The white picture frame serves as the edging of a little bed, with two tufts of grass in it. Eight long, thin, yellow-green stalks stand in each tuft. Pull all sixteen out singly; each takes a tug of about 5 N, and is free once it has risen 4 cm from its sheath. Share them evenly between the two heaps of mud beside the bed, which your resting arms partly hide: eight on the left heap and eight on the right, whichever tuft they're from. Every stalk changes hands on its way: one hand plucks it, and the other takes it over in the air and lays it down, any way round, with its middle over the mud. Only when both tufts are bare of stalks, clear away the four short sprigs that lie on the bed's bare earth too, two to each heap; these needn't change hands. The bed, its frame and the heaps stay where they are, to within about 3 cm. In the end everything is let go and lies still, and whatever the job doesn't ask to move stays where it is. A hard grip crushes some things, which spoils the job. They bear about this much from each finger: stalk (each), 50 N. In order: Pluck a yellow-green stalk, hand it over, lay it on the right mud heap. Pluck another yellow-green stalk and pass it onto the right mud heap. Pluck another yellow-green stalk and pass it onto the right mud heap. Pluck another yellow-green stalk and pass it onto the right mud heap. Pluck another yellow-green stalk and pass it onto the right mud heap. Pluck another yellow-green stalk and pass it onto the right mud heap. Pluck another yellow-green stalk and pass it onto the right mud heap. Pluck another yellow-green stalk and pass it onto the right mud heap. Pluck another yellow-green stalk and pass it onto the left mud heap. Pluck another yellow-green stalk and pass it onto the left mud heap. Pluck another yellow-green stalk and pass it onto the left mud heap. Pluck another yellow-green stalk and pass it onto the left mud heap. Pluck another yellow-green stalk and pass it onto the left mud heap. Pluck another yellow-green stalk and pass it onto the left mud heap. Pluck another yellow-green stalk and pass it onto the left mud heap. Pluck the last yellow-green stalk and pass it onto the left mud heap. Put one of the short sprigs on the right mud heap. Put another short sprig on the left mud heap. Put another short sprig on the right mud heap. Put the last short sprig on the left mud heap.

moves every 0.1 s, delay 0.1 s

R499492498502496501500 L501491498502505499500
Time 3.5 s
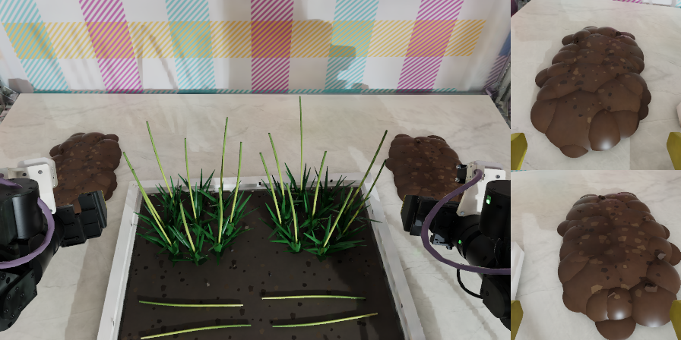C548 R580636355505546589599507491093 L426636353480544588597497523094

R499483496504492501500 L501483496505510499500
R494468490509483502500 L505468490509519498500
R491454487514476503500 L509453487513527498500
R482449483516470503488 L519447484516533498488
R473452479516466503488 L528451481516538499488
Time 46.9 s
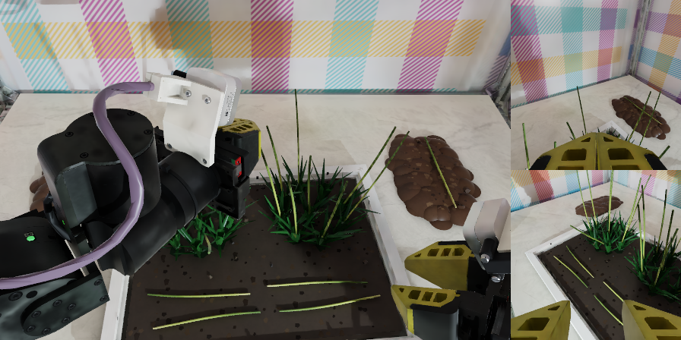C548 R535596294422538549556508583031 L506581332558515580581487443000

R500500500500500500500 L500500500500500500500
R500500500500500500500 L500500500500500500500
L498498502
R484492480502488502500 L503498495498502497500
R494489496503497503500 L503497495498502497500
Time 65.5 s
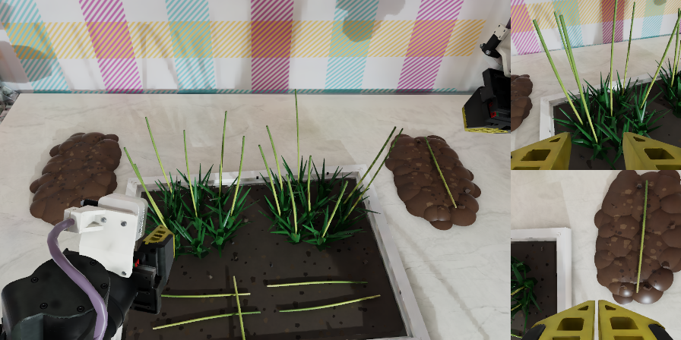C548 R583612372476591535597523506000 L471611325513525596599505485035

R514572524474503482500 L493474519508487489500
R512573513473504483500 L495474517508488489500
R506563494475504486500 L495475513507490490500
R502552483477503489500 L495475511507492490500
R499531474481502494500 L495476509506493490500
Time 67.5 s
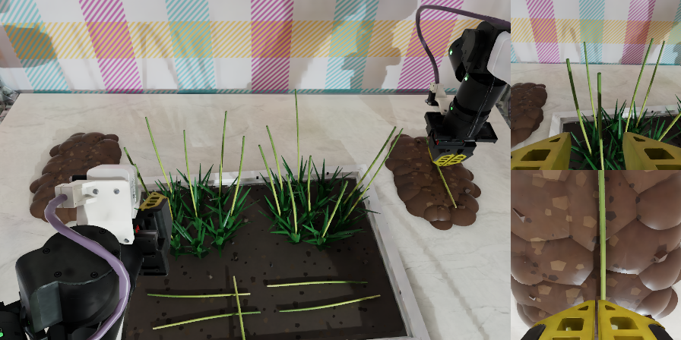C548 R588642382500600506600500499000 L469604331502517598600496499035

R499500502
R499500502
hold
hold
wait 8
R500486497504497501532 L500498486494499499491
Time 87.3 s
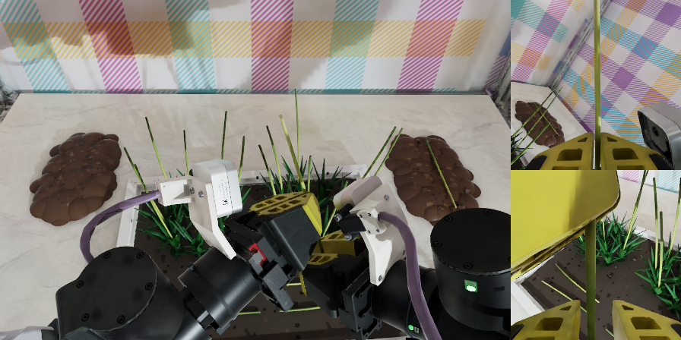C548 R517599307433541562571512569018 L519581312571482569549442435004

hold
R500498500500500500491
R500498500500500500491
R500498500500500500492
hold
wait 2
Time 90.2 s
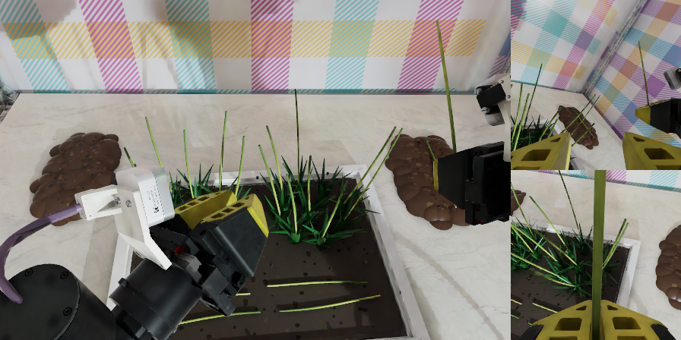C548 R557588330463559571592514537002 L500582312556490582568448448035

R549525514473497493498 L443555517494476531500
R540537522474499493498 L443553516494477531500
R536545529475502493498 L443554516494477531500
R526558534476504493498 L450551519493478531500
R522565538477507492498 L456547521493479530500
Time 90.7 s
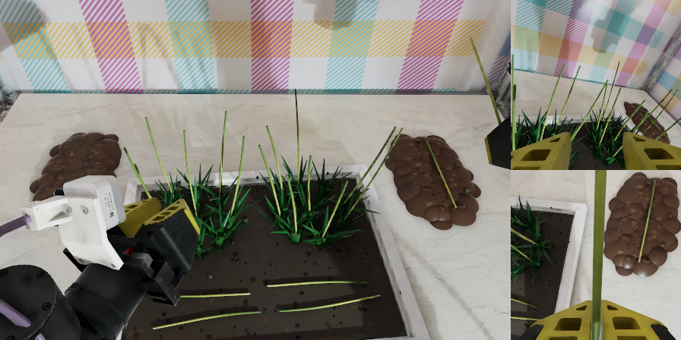C548 R580602347477585548597514521002 L479593320529506596591468475035

R518568540479509491498 L467539523493481528500
R516567544482511490498 L476534524493483525500
R511566540485511491498 L485525521495487521500
R509565533486511491498 L490514519497490516500
R506555519489509493498 L493505512499493511500
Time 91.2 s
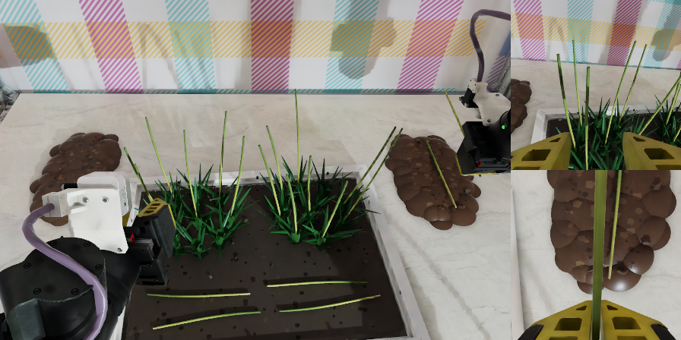C548 R587628362492596527600507506002 L471603328509517598599488493035

R503544510491507494498 L495502507500495508500
R500526503494504496498 L496502503500496506500
R498514501497501498498 L496503502500496505500
R496508500 L496503502500497504500
R495508498 L497504502499497504500
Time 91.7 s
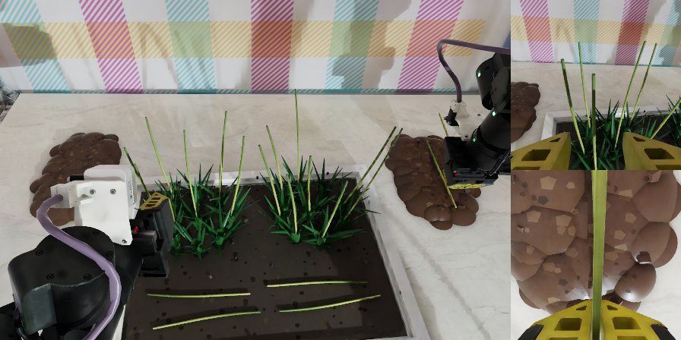C548 R589640367500598520600501497002 L470603330506517598600492496035

R494508497497498501498 L498503502500498504500
R494508496497498501498 L498502501500498503500
R494508496497498501498
R496507496497499501498
R498506496
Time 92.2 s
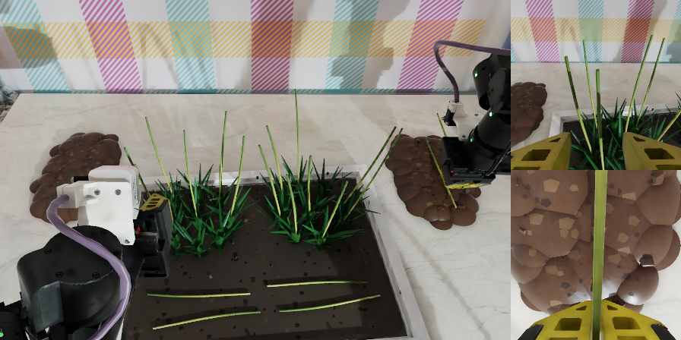C548 R588640367500598520600500498002 L469604331502518598600497498035

R499504496
R499502497
R499501497
R499501497
R500501497
R500501497
R500501498
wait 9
L501502506
L501503511
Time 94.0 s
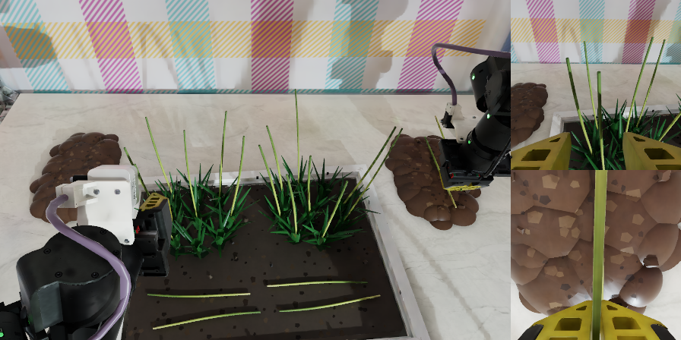C548 R588641367500598519600500498002 L469604331502517598600496499035

L502504517
L503501520
R500504499 L506498520501502498500
R500508499 L507495520502503498500
R500512499 L507494517502503498500
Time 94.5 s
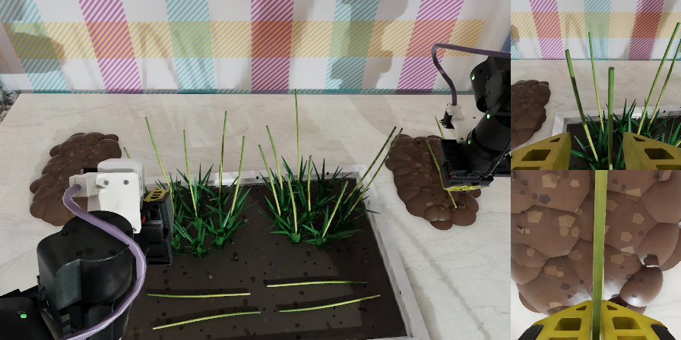C548 R588641367500598519600500498002 L468608338499519598600498501035

R500516499 L506494515502503498500
R500515500 L506494510502503498491
R500513504 L506494506502503499491
R501507507504500499498 L505494504501503499482
R501504508504500499498 L504495503501502500482
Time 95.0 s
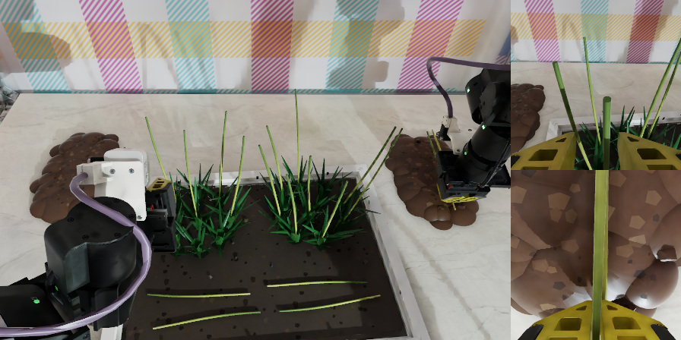C548 R588646364500599515600501498002 L469608341501519598600496500022

R501502508504500499498 L503495503501502500485
R500502508504500500498 L502496503501501500492
R500502508504500500498 L502496503
R500502508504500500498 L499497502
R501502508504500499498 L497497502
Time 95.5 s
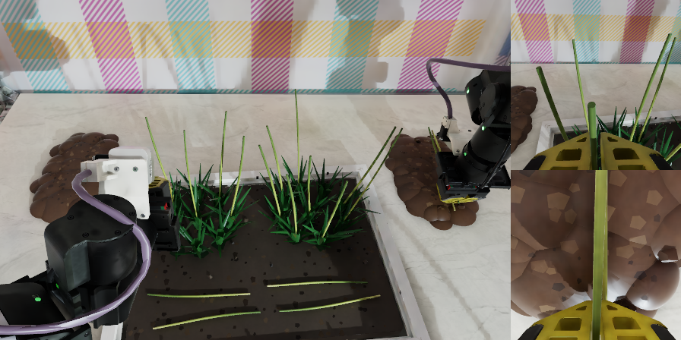C548 R588646364500599515600501498002 L471607341504519598600496497005

R501502508504500499498 L497497501
R501501507504500500518 L497497501501498500496
R500501507504500500518 L497497501
R501501507504500500513 L497497501
R505501507503501498500 L497498501
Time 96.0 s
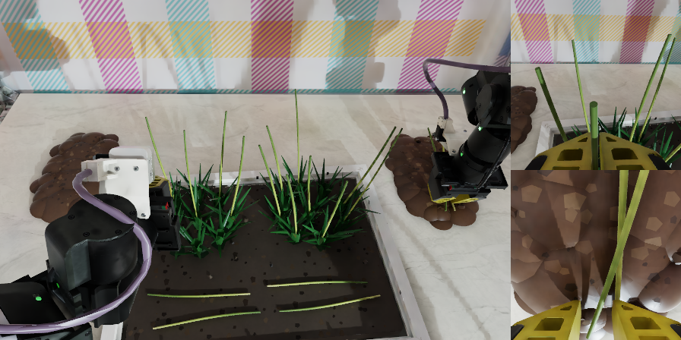C548 R586647364498599515600502500018 L471607341504519598600496497003

R505501507504501498500 L497497501
R505501507504501498500 L497498501
R505488507506498500500 L498480502505498496498
R504474506509496501500 L498463504510497491498
R498451497515492505500 L497443502511497490498
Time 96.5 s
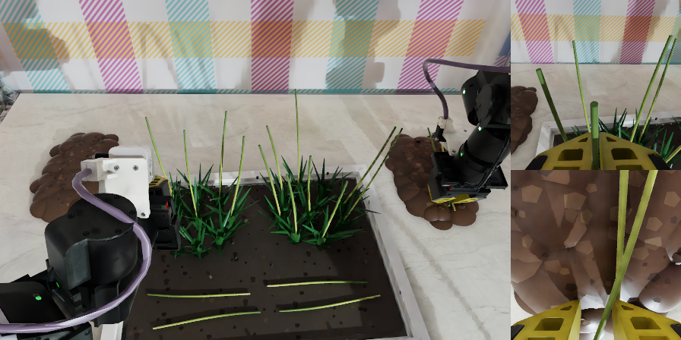C548 R586646364498599515600502500018 L471607341504518598600496497003

R494428487521489508500 L496426500511497490498
R483415470525486510521 L499411495510500488498
R473414459527484511521 L504409489508504487498
R465426448525483512510 L525453477496517490498
R462438443523483513500 L547503469484528496498
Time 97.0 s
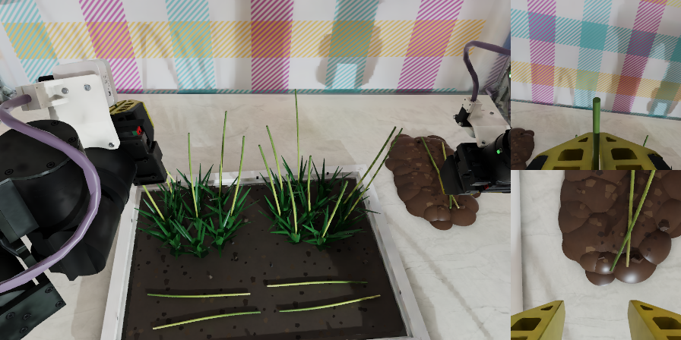C548 R581623350486592537598509515039 L469569341501498600598479498003

R458444442522483513500 L565535464477537498498
R454446441523482513500 L573540460475542496498
R448449440522482513500 L572534457476544492498
R443455437520481513500 L572529454477544490498
R439462435518481513500 L573529451477545489498
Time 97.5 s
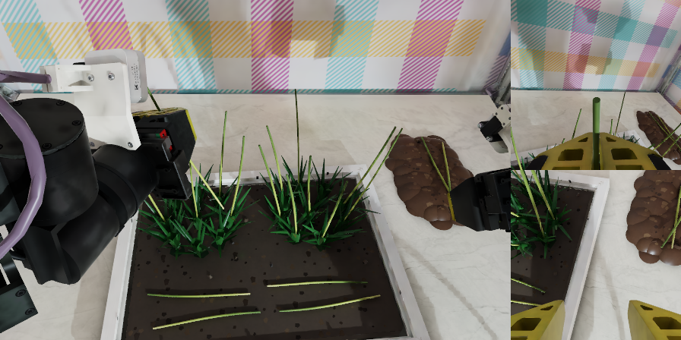C548 R568606330469576556593512535039 L487573333535513593591472469003

R439467435516483514500 L575529448477545489498
R438472437515485514500 L572530449477544489498
R441475441515489514500 L568527448478542490498
R450477453515494513500 L556519453481536490498
R459473466516501514500 L547509457484531489498
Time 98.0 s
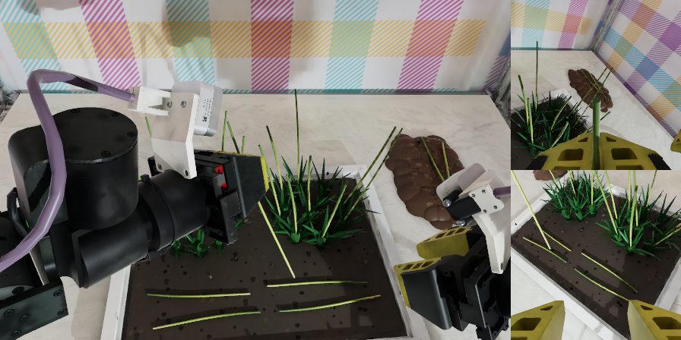C548 R539597300439558553572512569039 L509581322571523567569456442003

R474472486515509514500 L533502466488523490498
R484470497514513515500 L523499472491517492498
R499471512510517514500 L517500476492513494498
R504475515507515512500 L514501478493511496498
R506481514504512510500 L513502479493510497498
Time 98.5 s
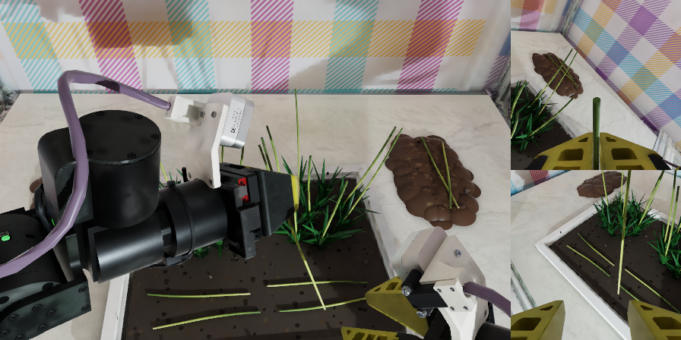C548 R526594288431547555565508575039 L515582318581522554557448436003

R505484510503508508500 L512503480493510497498
R504486507502506507500 L510504483494508498498
R503487505502504506500 L506505489496506499498
R502489503502503506500 L504504493497503500498
R502491502501502505500 L501504497
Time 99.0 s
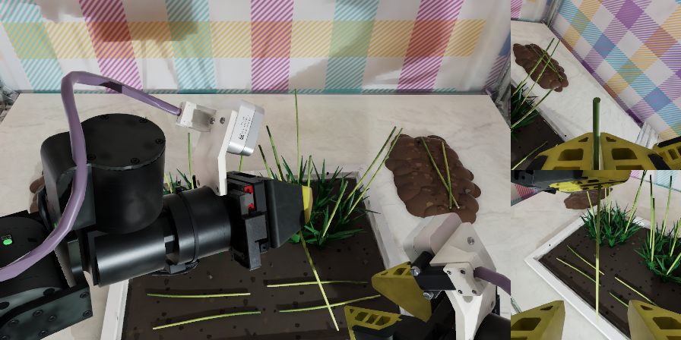C548 R527591291434542562571509570039 L519582313586522546550442435003

R502493501501501504500 L500504499
R502496500 L499503500
L499503501
L499503501
L499503501
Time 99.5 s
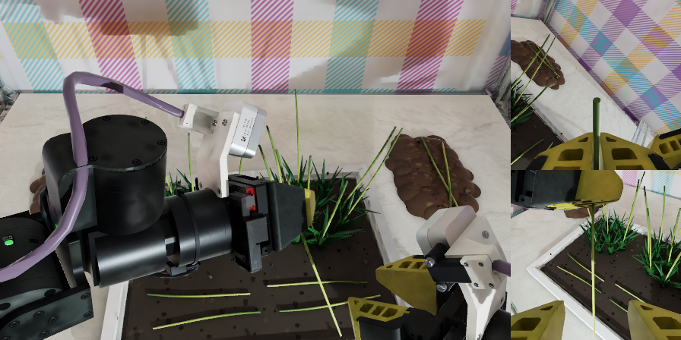C548 R528589292433539563572511569039 L519582312586522545549442435003

L499503501
L499503501
L499503501
L499503501
R499501499 L499503500
L499503500
L499503500
R490506507 L499503500
R481510515499500500500 L499503500
R472514521 L499503500
R466514522499497501500 L499503500
R466509519500495503500 L499502500
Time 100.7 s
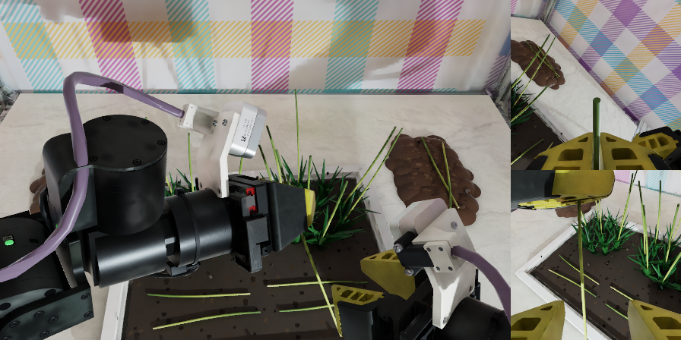C548 R523595298437542565575510565039 L519582312586522545549442435003

R469504517501495504500 L499502500
R473499513502495505500 L499502500
R477498511502496504500
R484497506502496503500
R489496503501497503500
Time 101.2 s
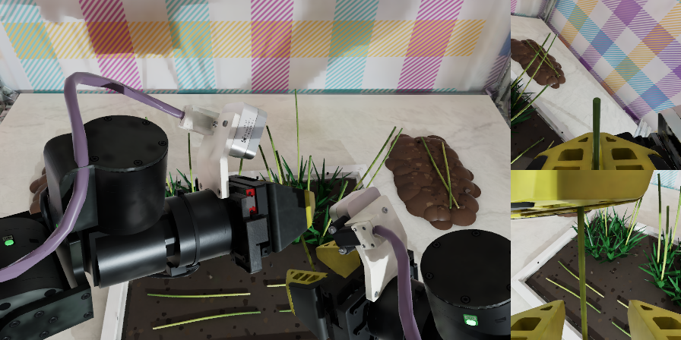C548 R516599304436542564574511567039 L519582312586523545549442435003

R493496501501497502500
R495498501
R496500501
R496500500
R496500500
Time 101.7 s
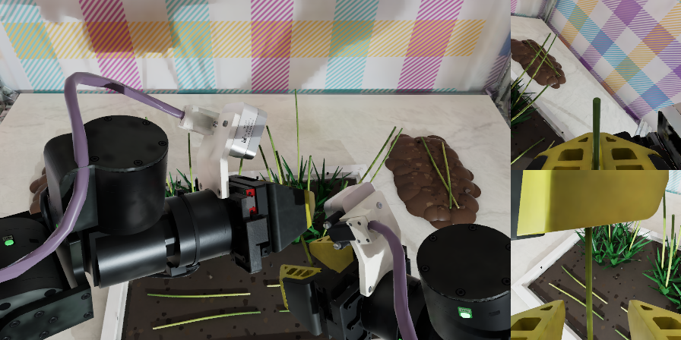C548 R514598304434540564573512568039 L519582312586523545549442435003

R497500500
R498499500
hold
hold
hold
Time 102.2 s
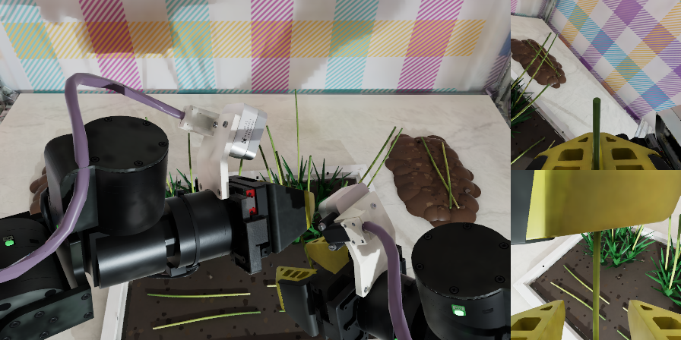C548 R513598304433540562572512569039 L519582312586523545549442435003

R500499500500500501491
R500499500500500500491
R500499500500500500482
R500499500500500500482
R500499500500500500484
R500499500500500500490
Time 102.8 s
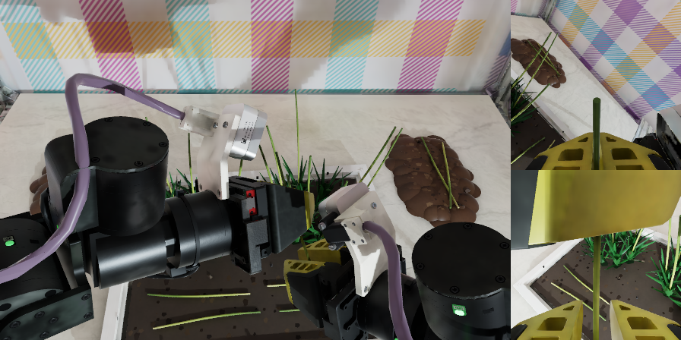C548 R513598304433540562571512569010 L519582312586523545549442435003

R500499500500500500495
hold
hold
hold
hold
R500499500500501501490
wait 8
L500499500500500500524
L500499500500500500524
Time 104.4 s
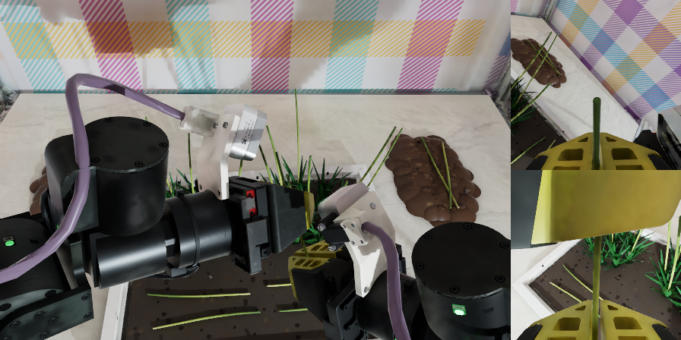C548 R513598304433540562572512569003 L519582312586523545550442435009

L501499500500500500517
hold
hold
hold
R514501507499501497498 L494499498502499501511
R527501513496503495498 L487498496503497502511
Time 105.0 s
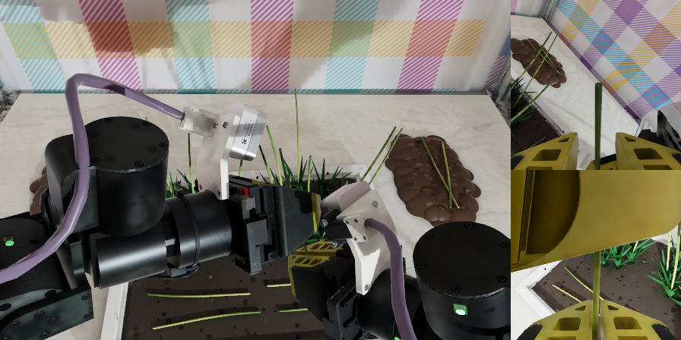C548 R513597305433539563572514568003 L519583312586523545550442435029

R549498524491505493498 L473502499505494504507
R561495526486505491498 L463505503507492506500
R567492525483503491498 L456512513509490508500
R564496519480500490498 L452519522509488509500
R559503515477497490498 L451524526509488510500
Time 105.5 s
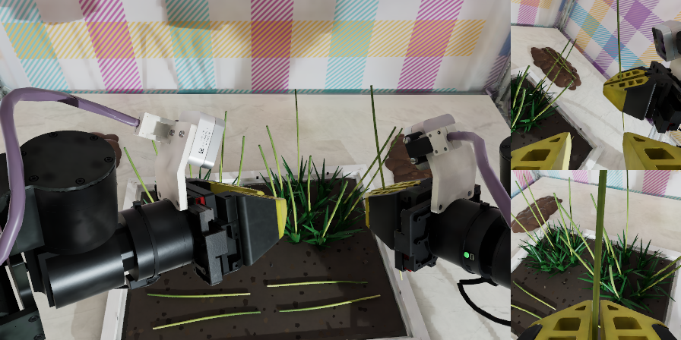C548 R542589324453548574588514546003 L506584314580523556559451436035

R555508515474495491498 L452524524509489511500
R552514516473495492498 L453521522510490510500
R551514518474496494498 L454519521511490510500
R545521523475498495498 L456518520511491509500
R543525528475501495498 L458514520512493508500
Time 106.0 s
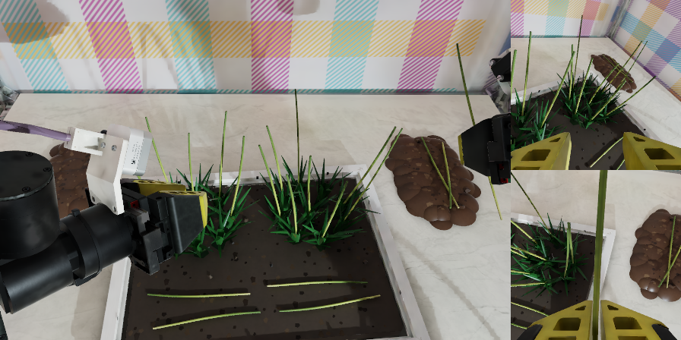C548 R568590341469570564594513532003 L486594324565528571575465445035

R534539534475503495498 L459509520513494507500
R531548537475506495498 L460505520515494506500
R524558538476509493498 L464503520516495506500
R521562539477511493498 L468502521516496506500
R517565539478512493498 L478501522516496506500
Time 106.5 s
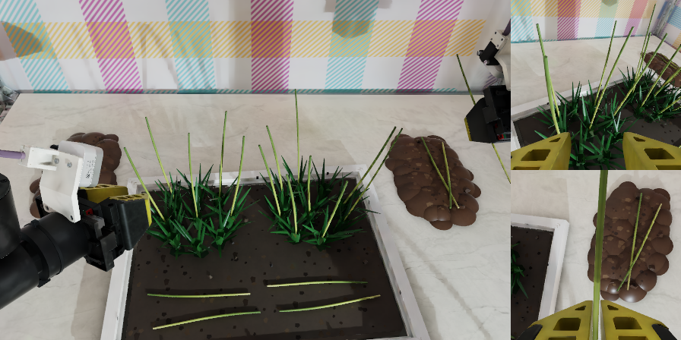C548 R583609364482588545598510519003 L465605333548528583588481456035

R514566540479513493498 L486502523515497506500
R510566532480513493498 L496501520513498504500
R508567523481513493498 L498496519513498503500
R506556507483511494498 L500489514512498501500
R504546498485509496498 L499487509510498500500
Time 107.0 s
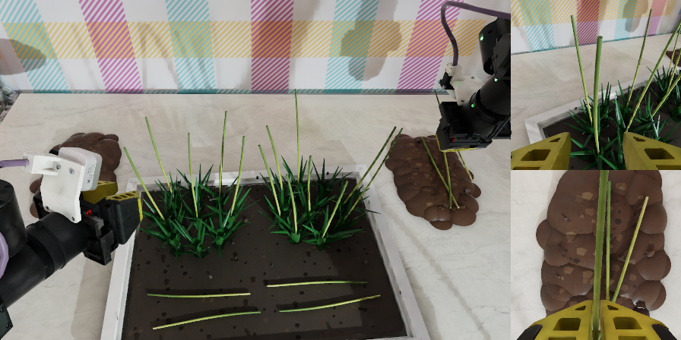C548 R586632380495595530600504506003 L462611339543525586590491457035

R502527493489506498498 L499487505508499499500
R501514492492504499498 L499491503506499499500
R499508491494502500498 L499494502504499499500
R498508491494502501498 L499496502503500499500
R497508490494501501498 L499497502
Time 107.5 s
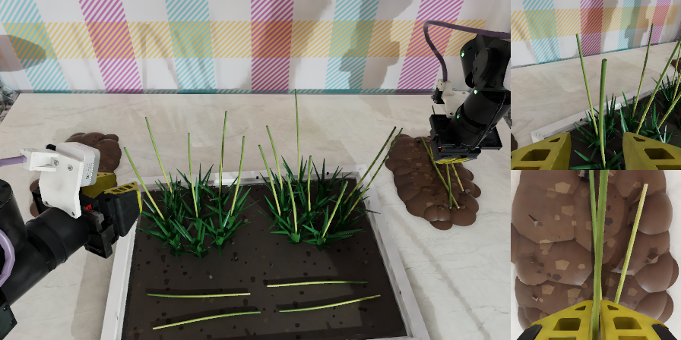C548 R588640382500597524600500499003 L461608341542520589591494458035

R497509490493501501498 L500498501
R497508491494500501498
R497508491494500501498
R498507490494500501498
R499504493496500501498
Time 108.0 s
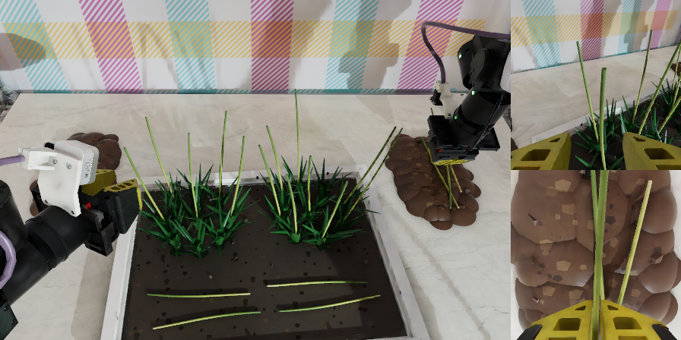C548 R587641381500598522600501499003 L462607341542518589591494458035

R499502496
hold
hold
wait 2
L504502504
L506502509
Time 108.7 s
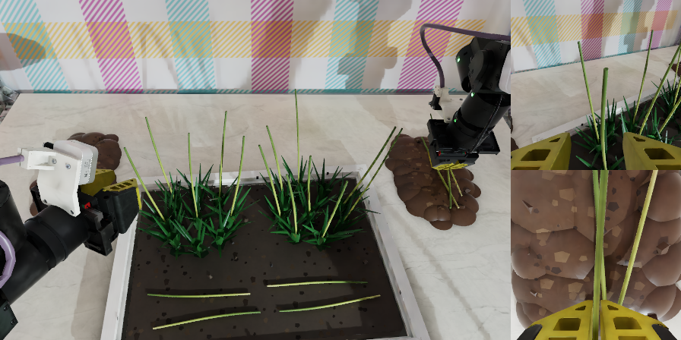C548 R587642380500598519600501499003 L461608341542518589591494458035

L508501513
L511493517
R501503500 L512484519505500498500
R501507500 L513478522507499498500
R501511500 L512475520508499498500
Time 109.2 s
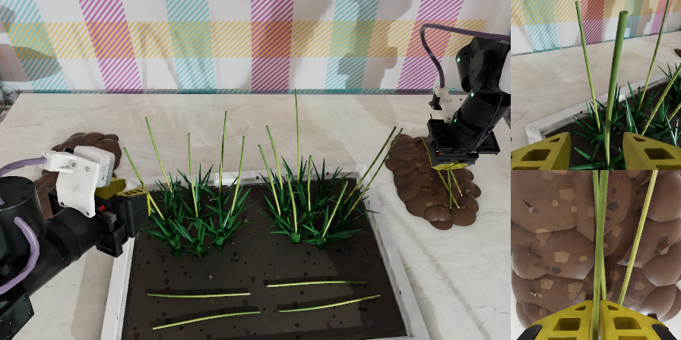C548 R587642380500598519600501499003 L463615345542525587591493458035

R501516499 L510477518508499498500
R501519499 L506478514507499498491
R501520499 L505479511506499498491
R501516500 L505478509506499498482
R501512501 L504479508506499498482
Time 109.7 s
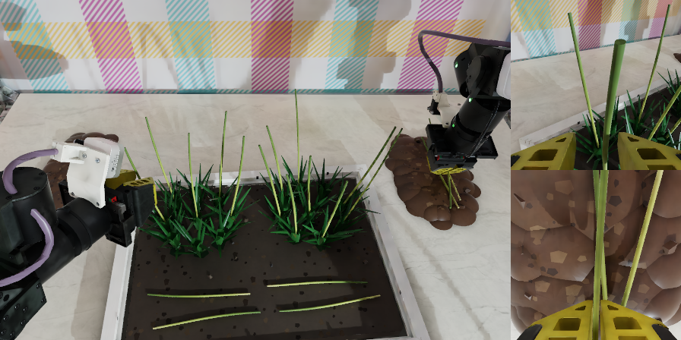C548 R587645379499598518600501499003 L465614348543523587590493457022

R501510502 L504480508506499498485
R501509501 L504481508505499498492
R501509501 L504484506504499499500
R501510500 L501486505504498499500
R501508500 L499487505504498499500
